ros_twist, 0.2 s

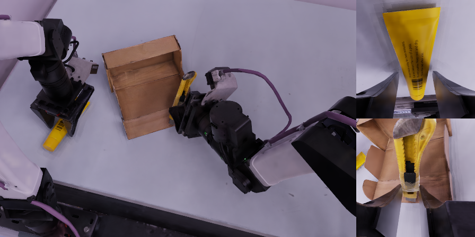R 298 109 54, 68 69 -24, 57 -70 -43, 25. L 209 365 19, -2 0 -100, -13 -99 0, 52. Camera -112 3 723, 49 13 -86, 25 -97 0

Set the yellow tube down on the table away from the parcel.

right_twist: {linear: {x: 0.000, y: 0.000, z: 0.000}, angular: {x: 0.00, y: 0.00, z: 0.00}}
right_gripper: {position: 0.000}
left_twist: {linear: {x: 0.007, y: 0.000, z: 0.048}, angular: {x: 0.00, y: -0.01, z: 0.00}}
left_gripper: {position: 0.052}
